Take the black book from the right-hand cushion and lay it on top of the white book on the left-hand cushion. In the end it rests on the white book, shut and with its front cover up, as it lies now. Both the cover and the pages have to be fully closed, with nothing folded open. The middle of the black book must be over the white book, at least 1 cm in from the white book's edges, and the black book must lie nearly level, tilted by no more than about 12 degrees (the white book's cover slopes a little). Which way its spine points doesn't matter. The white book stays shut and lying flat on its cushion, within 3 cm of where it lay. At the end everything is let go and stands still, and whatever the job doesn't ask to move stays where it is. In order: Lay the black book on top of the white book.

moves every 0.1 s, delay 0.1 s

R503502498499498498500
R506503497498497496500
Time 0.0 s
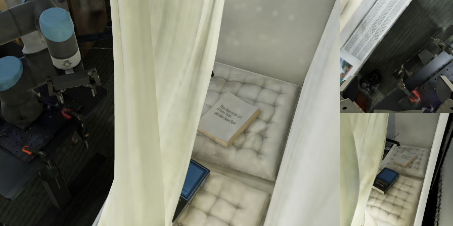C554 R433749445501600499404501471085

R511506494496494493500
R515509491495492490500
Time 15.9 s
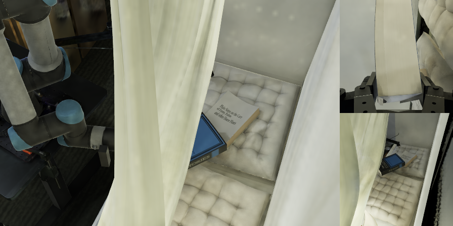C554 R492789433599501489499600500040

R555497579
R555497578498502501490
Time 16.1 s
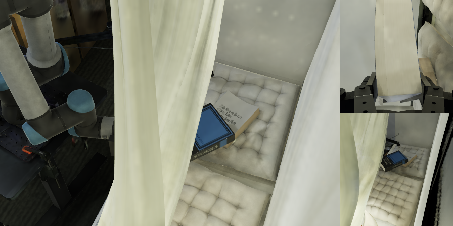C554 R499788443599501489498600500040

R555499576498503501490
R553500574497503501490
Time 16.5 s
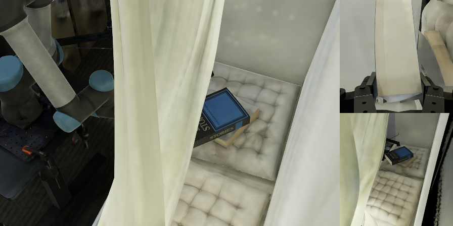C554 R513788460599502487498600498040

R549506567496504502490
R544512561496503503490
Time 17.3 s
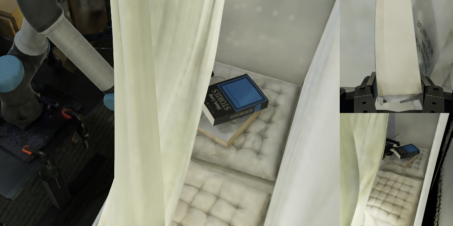C554 R532795485598507482492599493040

R508510507500500504509
R508506504501500507519
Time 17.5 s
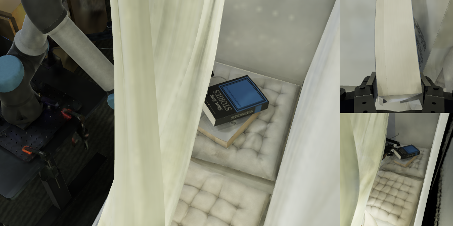C554 R533798486598509482490599493040

R508504502503501510519
R508508500505501514520
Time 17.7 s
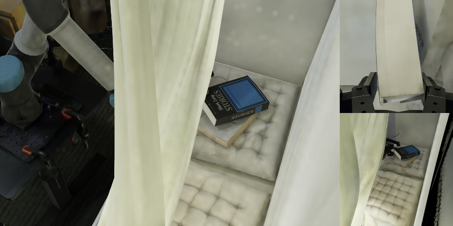C554 R533798487598511482488599493047

R507510499506501516515
R505509499505501513506
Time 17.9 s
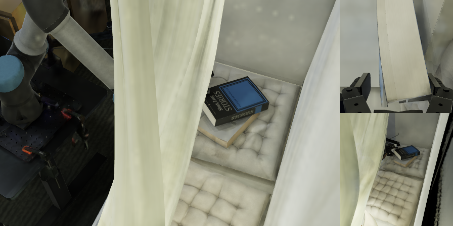C554 R534799487597516482483598495059

R503507500503500509505
R501505500502500505500
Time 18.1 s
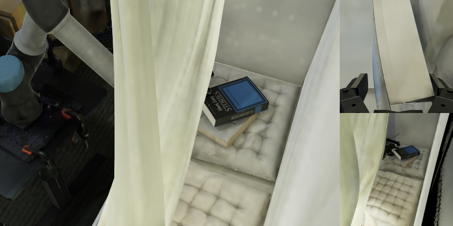C554 R535800486596522482477597498064

R500503500501500503500
R500503500
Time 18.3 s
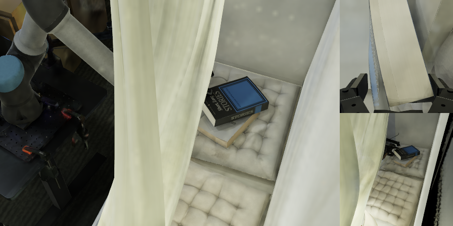C554 R535800486595525482475597499064

R500502500
hold
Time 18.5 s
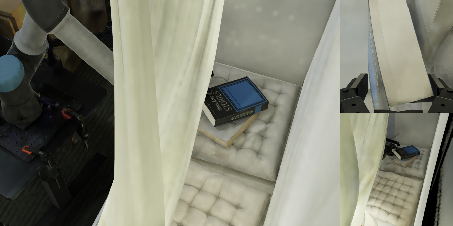C554 R535800486595525482474597499064

hold
hold
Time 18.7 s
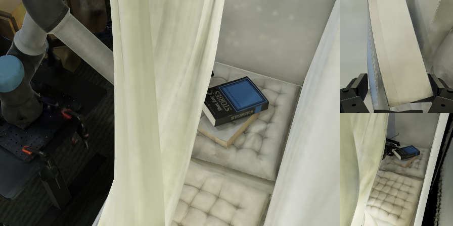C554 R535801486595526482474596499064

hold
R492502501
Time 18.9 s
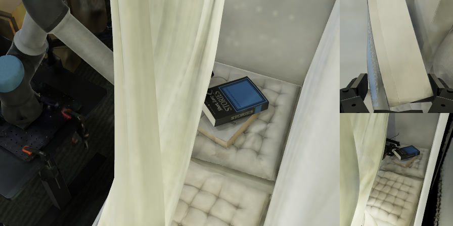C554 R535801486595526482474596499064

R484502503
R475503504
R468504505
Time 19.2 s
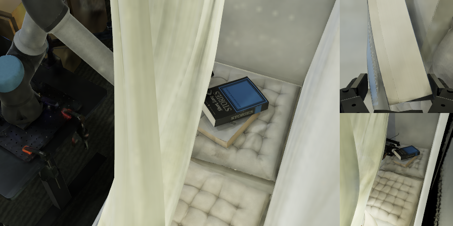C554 R534801487595526483474596499064

R460504506
R455504506
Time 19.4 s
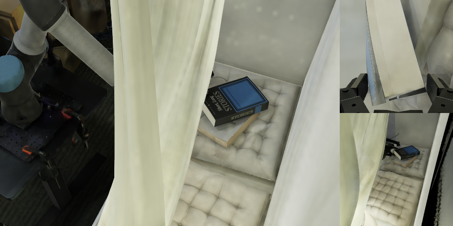C554 R531801488595526483474596499064

R451502506
R449500506
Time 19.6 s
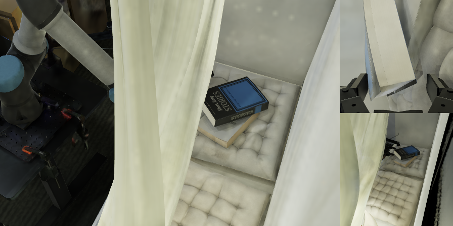C554 R526802489595526483474596499064

R460500505
R472498503
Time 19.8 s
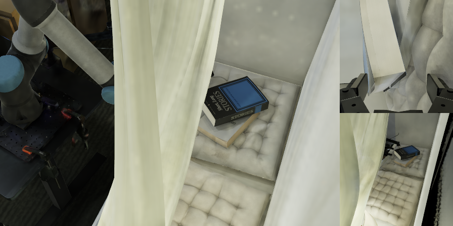C554 R520802490595526483473596499064

R484498501
R492498500
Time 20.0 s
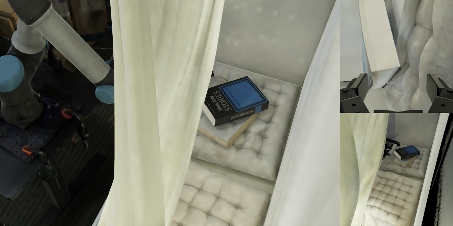C554 R516802490595526483473596500064

R496497499
R498497499
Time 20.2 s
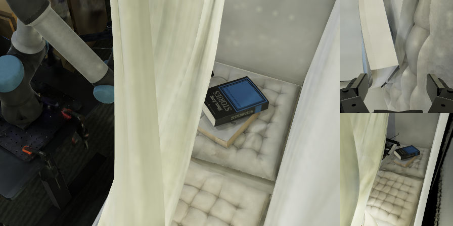C554 R515802491595526483473596500064

R499497499
R500498500
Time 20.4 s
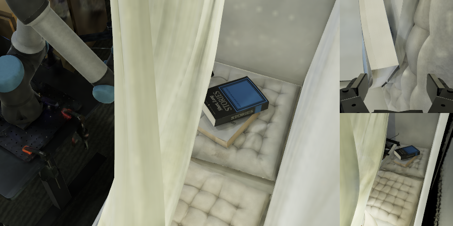C554 R515802490595526483473596499064

hold
hold
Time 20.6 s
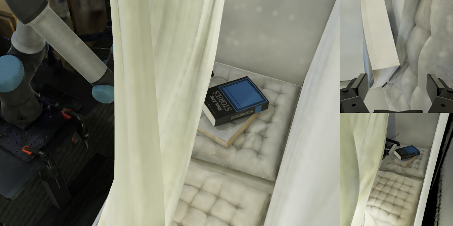C554 R514802490595526483474596499064

hold
hold
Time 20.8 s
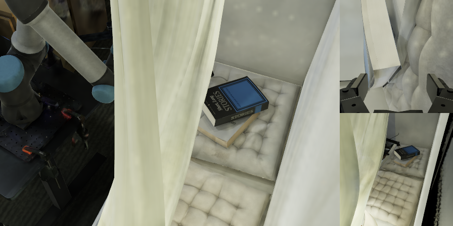C554 R514802490595526483474596499064

hold
hold
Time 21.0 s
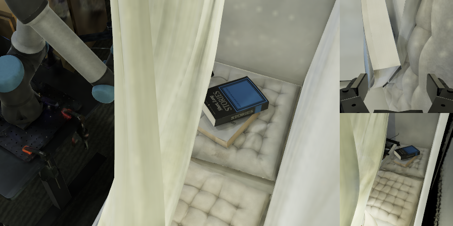C554 R514801490595526483474596499064

hold
hold
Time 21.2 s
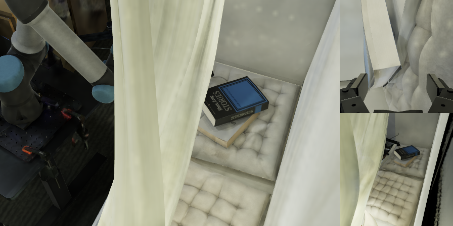C554 R514801490595526483474596499064

hold
hold
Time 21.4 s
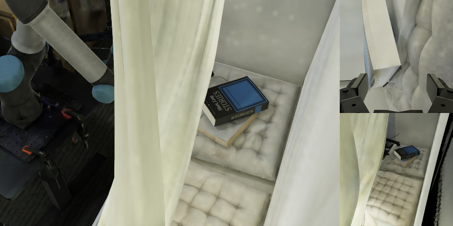C554 R515801490595526483474597499064

hold
hold
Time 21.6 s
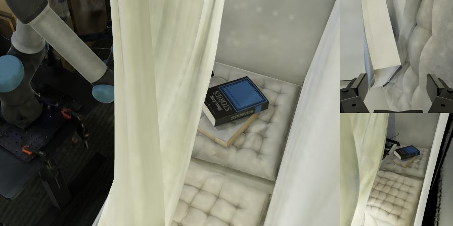C554 R515801491595526483474597499064

hold
hold
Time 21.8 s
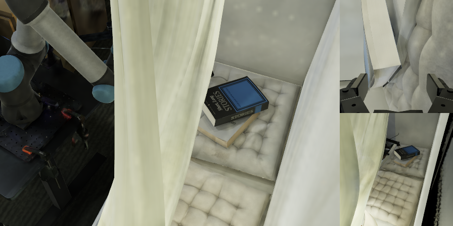C554 R515802491595526483474596499064

done
